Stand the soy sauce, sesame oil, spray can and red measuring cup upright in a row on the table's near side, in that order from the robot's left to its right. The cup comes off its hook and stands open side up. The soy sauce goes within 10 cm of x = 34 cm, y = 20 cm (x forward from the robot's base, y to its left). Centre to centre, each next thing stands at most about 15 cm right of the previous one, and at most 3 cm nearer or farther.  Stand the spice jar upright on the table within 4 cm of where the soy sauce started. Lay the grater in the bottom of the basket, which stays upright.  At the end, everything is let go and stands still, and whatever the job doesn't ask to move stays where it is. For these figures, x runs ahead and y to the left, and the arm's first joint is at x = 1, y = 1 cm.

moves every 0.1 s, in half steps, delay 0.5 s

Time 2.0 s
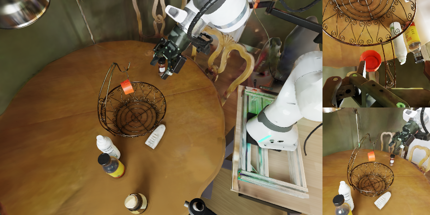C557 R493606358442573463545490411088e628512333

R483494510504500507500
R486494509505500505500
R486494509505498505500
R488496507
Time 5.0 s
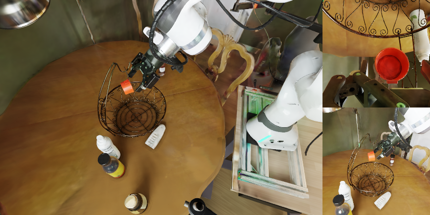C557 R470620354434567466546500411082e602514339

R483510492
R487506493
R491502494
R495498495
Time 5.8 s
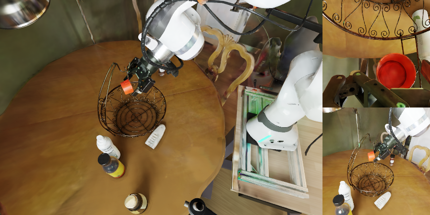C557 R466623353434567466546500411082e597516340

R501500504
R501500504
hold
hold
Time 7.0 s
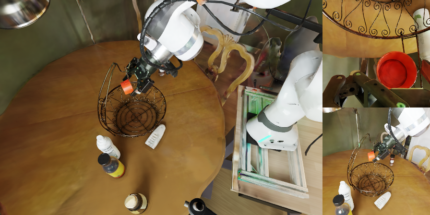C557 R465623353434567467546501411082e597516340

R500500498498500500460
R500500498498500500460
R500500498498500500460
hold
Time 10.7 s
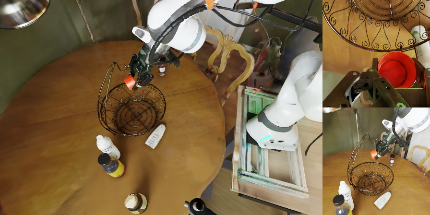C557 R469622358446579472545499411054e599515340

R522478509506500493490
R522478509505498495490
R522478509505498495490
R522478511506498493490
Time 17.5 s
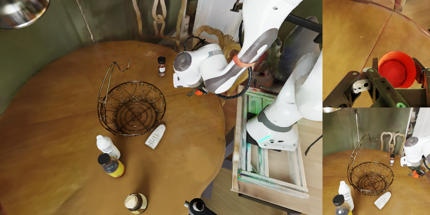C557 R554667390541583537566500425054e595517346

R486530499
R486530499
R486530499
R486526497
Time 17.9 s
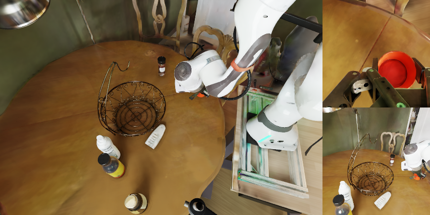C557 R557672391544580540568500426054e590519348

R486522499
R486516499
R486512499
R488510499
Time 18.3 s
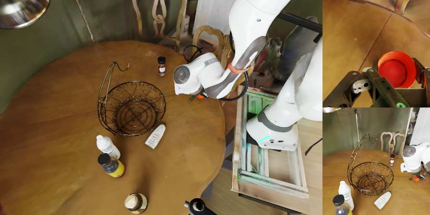C557 R557675391545579541568499427054e587521349

R488510497
R490510498
R494508499
R496504499
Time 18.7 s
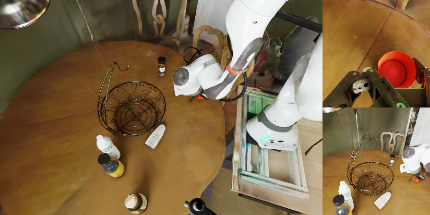C557 R557677391545579541568499427054e585522350

hold
hold
hold
hold
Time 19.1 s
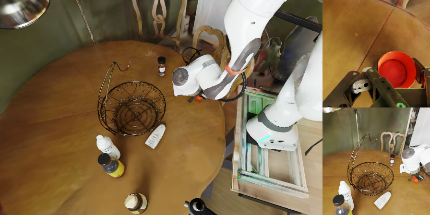C557 R556678391545580541568499427054e584522351

hold
hold
hold
hold
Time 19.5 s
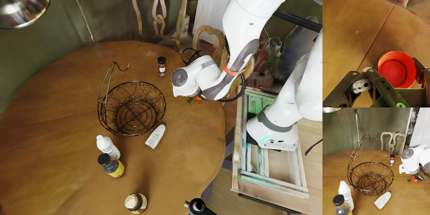C557 R555679391545580541568499427054e583523351

hold
hold
R500502500
R502504500
R502506500500500502520
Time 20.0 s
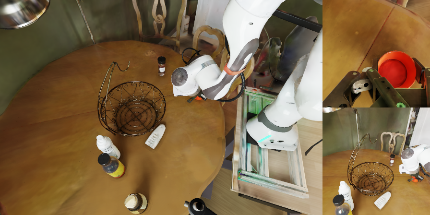C557 R556679391545580540568499426054e584523351

R502506500500500502520
R502506499500500500520
R503504497500500500513
R501482496500500500505
R499460494
R496422491500500500515
R497386487500500500515
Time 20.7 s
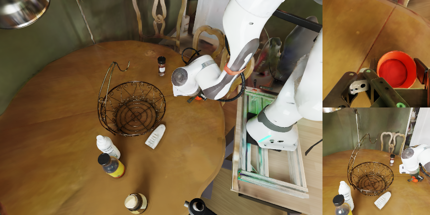C557 R555679391544580541568500427065e584523351

R487366468497492505513
R475358447495484513500
R467362429493478521500
R464366416492474525500
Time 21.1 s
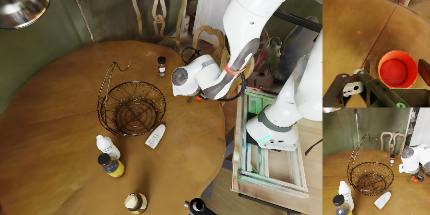C557 R554677391544580541568500427075e585522350

R467378414490472524500
R467388414490472524500
R484422437492480517500
R499456459494486509500
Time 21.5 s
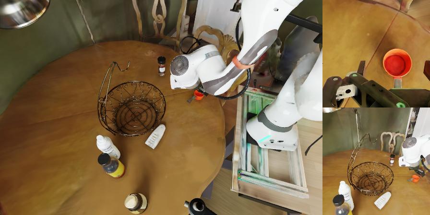C557 R548662389538583542570504429088e598516344

R512482474493492503500
R515498481492494498500
R510502482492496498500
R506502483492496498500
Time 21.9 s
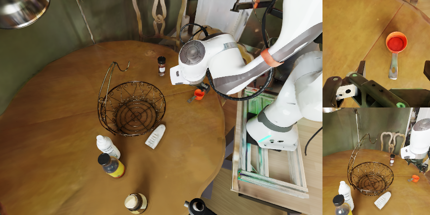C557 R540645378521587544577513437088e616512334

R503500486494496499500
R502498490
R503498497
hold
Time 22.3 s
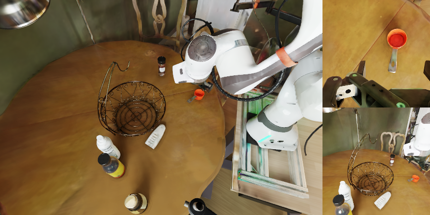C557 R540641376517588544578516440088e624512331

hold
hold
hold
R486504491e486500505
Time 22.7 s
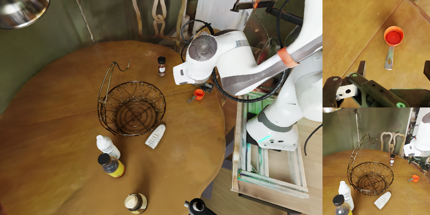C557 R540641374516589542580513441088e625512331

R448510467499498504500e458498515
R396522428496496507500e414500527
R342542385495494513500e359506531
R307570342494494515500e308520521
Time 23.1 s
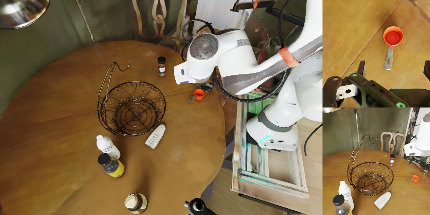C557 R540641374516589542580513441088e625512332

R350568379496498507500e329520511
R348590358496500507500e311538491
R350604340498500508500e308554470
R352614316500498510500e311568446
R373614323502498511500e329574431
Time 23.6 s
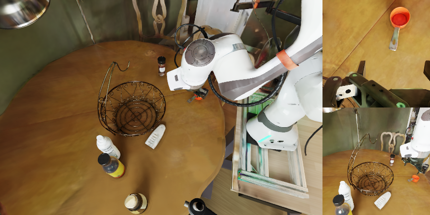C557 R528641363509591541582517445088e619512333

R405598369503500507500e367566438
R436570430503502505500e411550459
R456542477503504505500
R472528498503504503500
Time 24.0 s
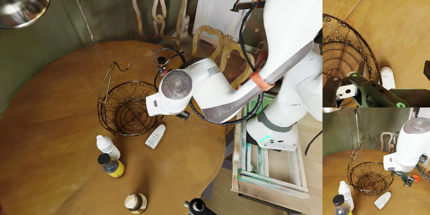C557 R508651340502593538583519448088e599515333

R482520500
R484516496
R484516496
R486514497
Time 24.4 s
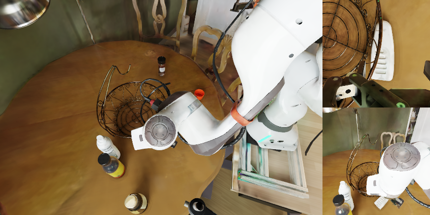C557 R497662320499593537584521450088e583522326

R490512498
R494508499
hold
hold
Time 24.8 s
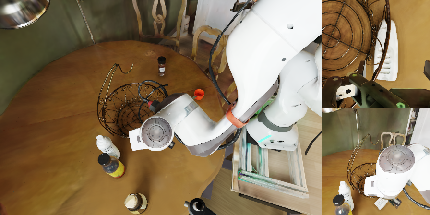C557 R495663320499593538584521450088e580523325

R502496500
R502496500
R504496501
R504496501
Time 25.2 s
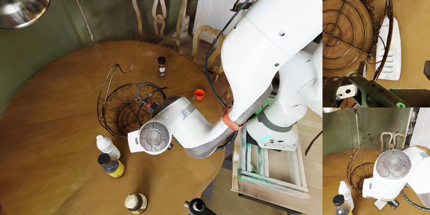C557 R494665320499592539583523449088e578525324

R504496501
R504496501
R504496501
R504496501
R504496501
R504496501
R504498501
R504498501
R504500501
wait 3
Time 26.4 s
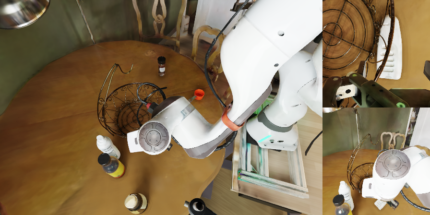C557 R493665320498592539583523449088e578525324

hold
hold
R500484502
R499468504
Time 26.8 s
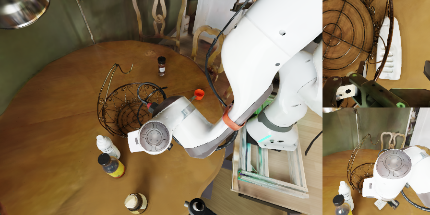C557 R494664320498592539583523449088e579524324

R499452504499498498500
R503440505497496495500
R510434502496494491500
R513432499496492489500
R516440485495486486500
R517446473493480484500
R518464459494474482500
R518476451494470480500
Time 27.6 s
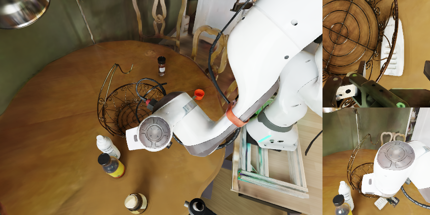C557 R492659320496592538583524450088e582523325

R514498450497464477500
R509514451500460475500
R501534461506458475500
R493550470512458474500
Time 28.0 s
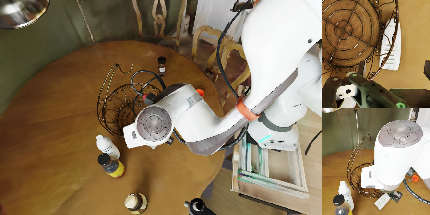C557 R493650318497593536588520456088e587520327

R486562482518462475500
R479570491522464476500
R475572500525468481500
R472570506526474486500
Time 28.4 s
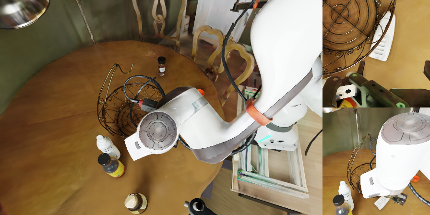C557 R496648311497594535595513473088e588519326

R476552505519482490500
R477544509518488492500
R476536513517492496500
R478532515517494496500
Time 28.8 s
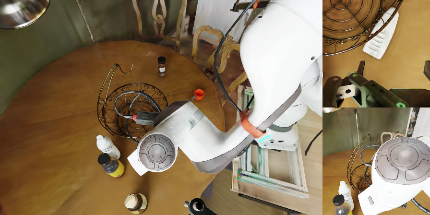C557 R496655309498591541600505492088e583522323

R481528512515498497500
R483526510513500499500
R483524510510502500500
R483524512510502500500
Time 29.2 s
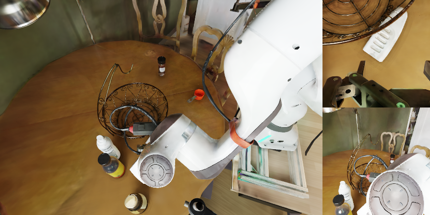C557 R495663310497588548600501503088e576527320

R483524512510502500500
R483526510510502500500
R484522507508502500500
R485518505508504502500
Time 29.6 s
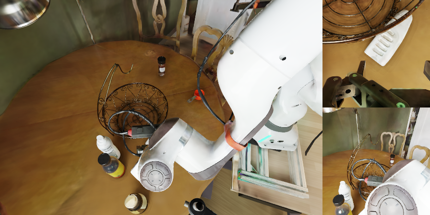C557 R494666312497586551600500507088e574529319

R485514503506504501500
R485510501506504501500
R485510501506502501500
R487510501506502501500
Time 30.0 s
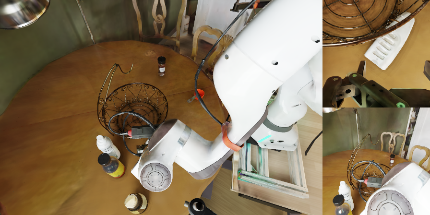C557 R493669313496585553600500507088e572530319

R490508500
R494506501
R496502501
hold
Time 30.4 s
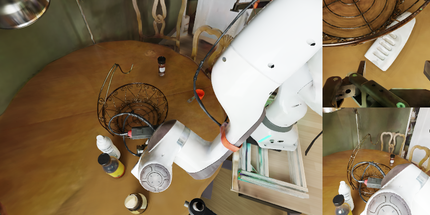C557 R493669314496584554600500507088e571531318

hold
R501496502
R504498501
R504498501
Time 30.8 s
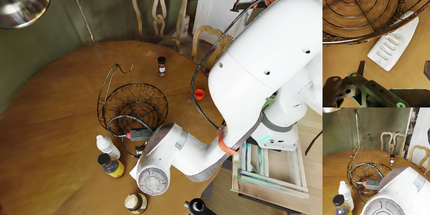C557 R492671314496583556600500506088e570532317

R504498501
R504498501
R504498501
R504498501
R504498501
R504498501
R504498501
R504498501
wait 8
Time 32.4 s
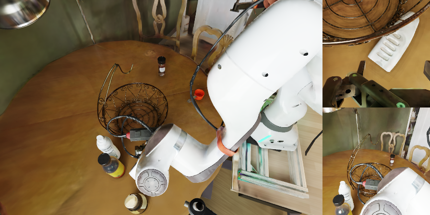C557 R491671314497583556600500506088e570533316

hold
R496516509
R494530519
R493546529
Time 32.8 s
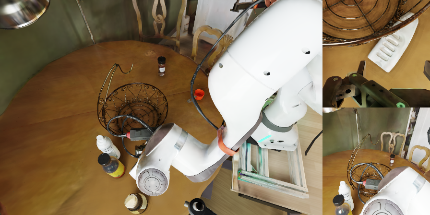C557 R492670314497583556600500506088e570533317

R489560537
R487566536
R488568532
R487552520
R488536509
R499524494
R510516484
